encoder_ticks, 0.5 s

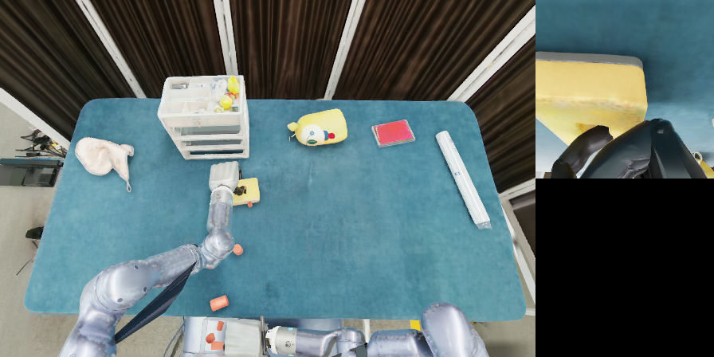R joints 43 -111 1 -82 -120 28 -23, 101 53 -18, -51 8 -86, -1 100 10, 2, tips -19 101 98, -42 111 127, -38 81 81, -50 80 68, -57 81 48. L joints -80 -111 -15 -47 -14 46 48, 538 77 21, 9 -57 -82, 98 20 -3, 13, tips 12 95 109, 35 112 138, 32 78 86, 43 79 71, 57 78 60. Camera 240 -15 858, 36 1 -93, 3 -100 0
2533,780,2063,1114,682,2369,1781,2,-19,101,98,-42,111,127,-38,81,81,-50,80,68,-57,81,48,1139,790,1876,1510,1888,2571,2596,13,12,95,109,35,112,138,32,78,86,43,79,71,57,78,60

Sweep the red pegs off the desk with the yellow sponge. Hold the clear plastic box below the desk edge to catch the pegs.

2533,780,2063,1114,682,2369,1781,0,-19,101,98,-42,111,127,-38,81,81,-50,80,68,-57,81,48,1203,861,1920,1365,2077,2532,2521,0,12,95,109,35,112,138,32,78,86,43,79,71,57,78,60
